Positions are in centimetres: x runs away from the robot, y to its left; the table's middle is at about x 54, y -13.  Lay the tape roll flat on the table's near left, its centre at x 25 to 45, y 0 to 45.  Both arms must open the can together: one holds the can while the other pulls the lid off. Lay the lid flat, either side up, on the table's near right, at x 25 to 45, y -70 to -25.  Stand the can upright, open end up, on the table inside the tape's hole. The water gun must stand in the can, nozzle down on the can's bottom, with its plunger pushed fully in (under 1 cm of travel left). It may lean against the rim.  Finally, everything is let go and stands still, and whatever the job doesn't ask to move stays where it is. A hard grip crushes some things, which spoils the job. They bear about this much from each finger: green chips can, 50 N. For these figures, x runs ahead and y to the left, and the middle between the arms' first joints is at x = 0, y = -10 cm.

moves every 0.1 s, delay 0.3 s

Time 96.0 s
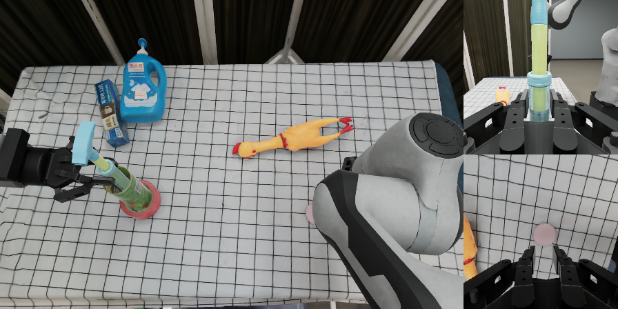C569 R560671288500600500511500401036e547545188 L438644296600508494494500400034e412555227

R500500500500500500525 L468486504500500500525
R500500500500500500513 L472485504500500499512
L471483505
L473484504
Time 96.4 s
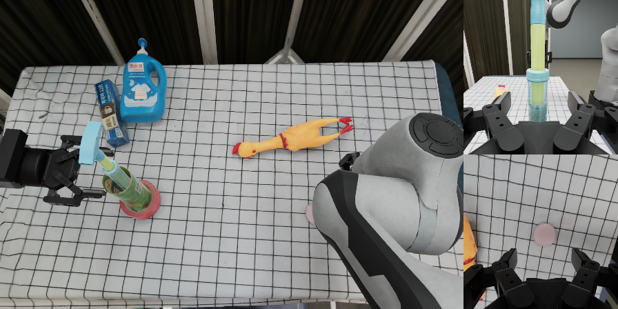C569 R560671288500600500511500401083e547545188 L435644295599509494494500400084e412555227

L475485504
L480489504
L481491504
L483492504
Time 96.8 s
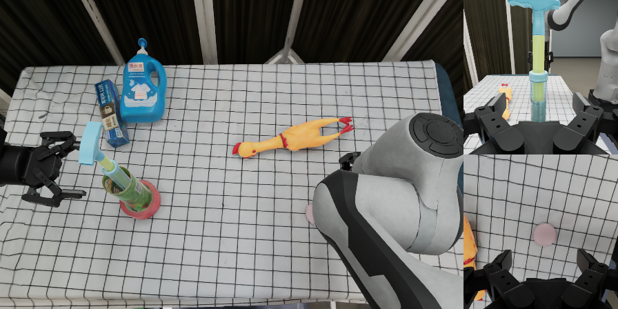C569 R560671288500600500511500401085e547545188 L428641296599510495495500400085e410555227

L483493504
L483493504
L483494504500502498500
L483495504499502498500
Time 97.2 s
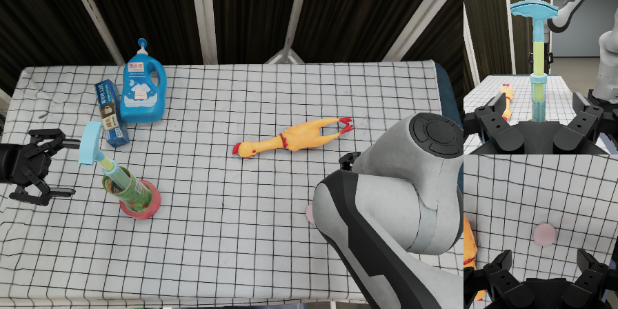C569 R560671288500600500511500401085e547545188 L425639296599510496496500400085e409555226

L483495504499502498500
L486496504499502497500
L488498504499502497500
L490499504499502497500
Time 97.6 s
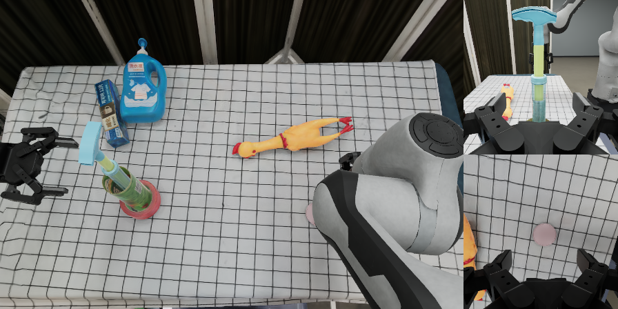C569 R560671288500600500511500401085e547545188 L422637296599510496496500400085e409555226

L491500504499502497500
L492500504499502497500
L492500504
L494501504
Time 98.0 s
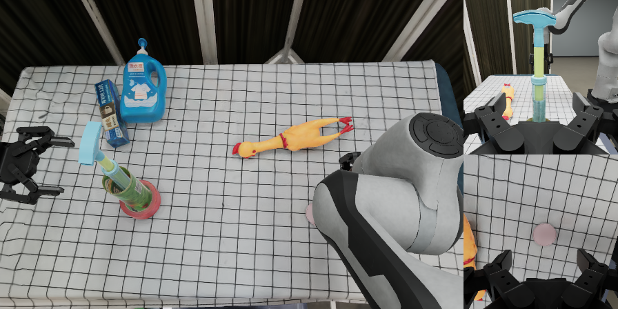C569 R560671288500600500511500401085e547545188 L421637296599510496495500400085e408556227

L497501502
hold
L501498500
L502497499
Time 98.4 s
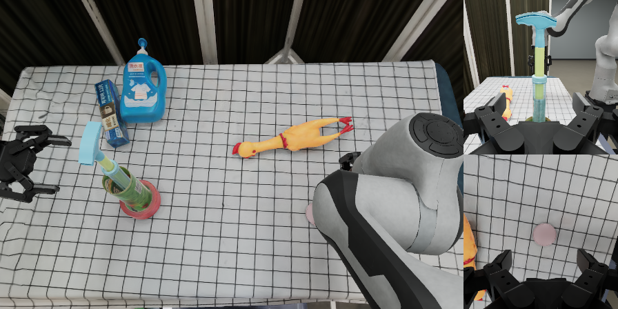C569 R560671288500600500511500401085e547545188 L419637297599508494494499400085e407557229

L502497499
L502498499
L502498499
L502498499
L502498499
L502498499
L502498499
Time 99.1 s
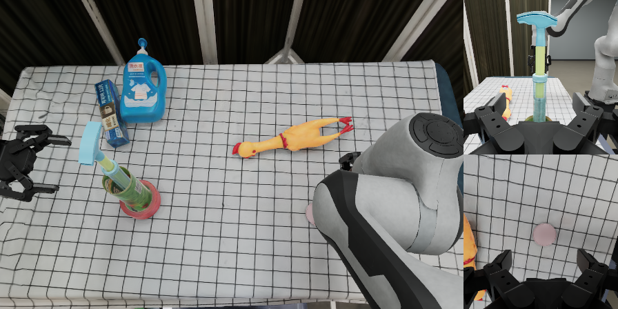C569 R560671288500600500511500401085e547545188 L418637297599508493493499400085e407558230

L502498499
L502499499
L502500499
L502501500
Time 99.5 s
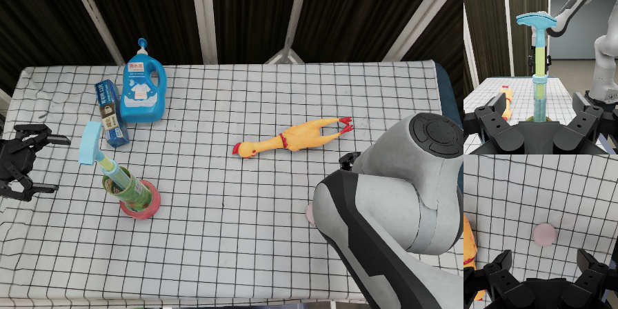C569 R560671288500600500511500401085e547545188 L418637297599508493493500400085e407557230

L501502500
L501502501
L500501502
L500501502
